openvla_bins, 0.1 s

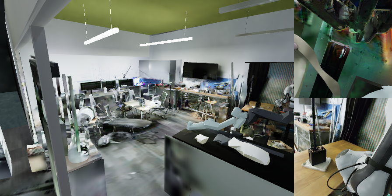R 3415 343 3554, 46 89 -1, 44 -22 87, 10. Camera 1231, 0 -97 -25

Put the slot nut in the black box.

128 128 128 128 128 128 0
